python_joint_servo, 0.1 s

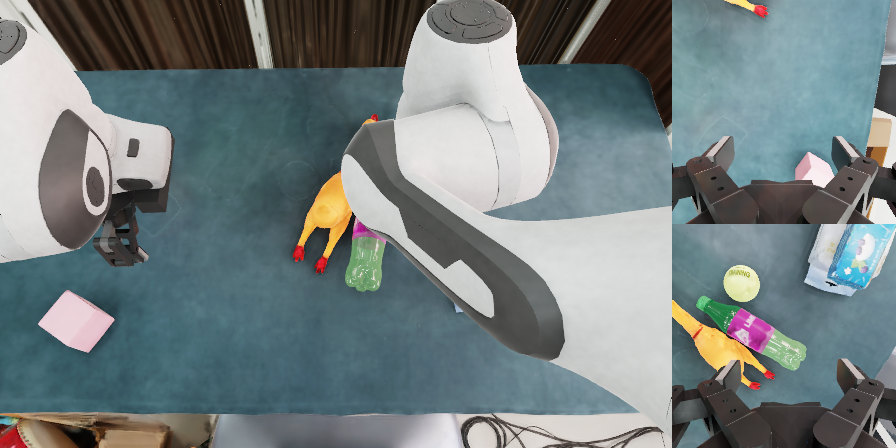R joints 17 -7 5 -134 2 125 38, 446 -68 244, -3 1 -100, -89 -46 2, 85. L joints 23 -31 -16 -150 -9 120 54, 375 292 273, 0 0 -100, -100 -10 0, 85. Camera 133 11 875, 39 4 -92, 7 -100 -1
right.servo_j([0.293, -0.129, 0.084, -2.333, 0.037, 2.180, 0.667])
right.gripper.move(0.085)
left.servo_j([0.405, -0.533, -0.279, -2.613, -0.161, 2.090, 0.934])
left.gripper.move(0.085)

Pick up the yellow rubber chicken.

right.servo_j([0.293, -0.093, 0.084, -2.310, 0.032, 2.194, 0.638])
right.gripper.move(0.045)
